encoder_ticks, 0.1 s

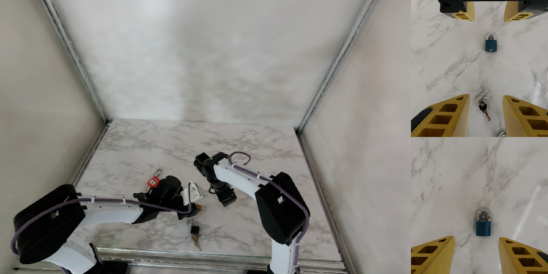R joints 41 110 80 -66 20 107, 287 -139 76, 14 -33 -93, -92 -40 1, 44. L joints -46 92 37 16 14 12, 239 -23 78, 32 -72 -61, -92 -40 0, 31. Camera -86 -49 825, 67 2 -74, 5 -100 2
2517,3297,2957,1296,2275,3261,44,1521,3093,2469,2227,2209,2187,31

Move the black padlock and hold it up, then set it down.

2516,3293,2958,1296,2276,3260,44,1521,3093,2468,2229,2212,2193,32
